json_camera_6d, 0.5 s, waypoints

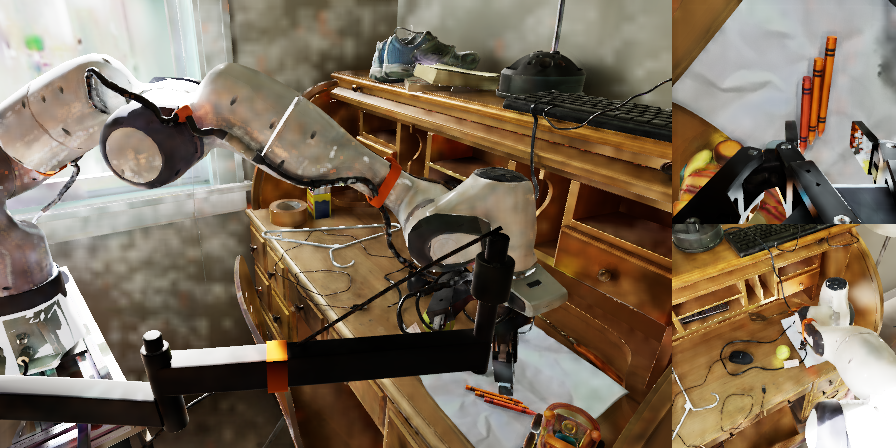R 274 248 724, 15 92 35, 39 -38 84, 45. Camera 751, 0 -91 -41
{"arm": {"position": [0.274, 0.248, 0.724], "rotation": [-0.910, -0.012, 0.415, 0.388, -0.381, 0.839], "gripper": 0.045}}

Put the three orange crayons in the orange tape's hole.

{"arm": {"position": [0.288, 0.297, 0.739], "rotation": [-0.906, 0.033, 0.423, 0.379, -0.385, 0.841], "gripper": 0.045}}
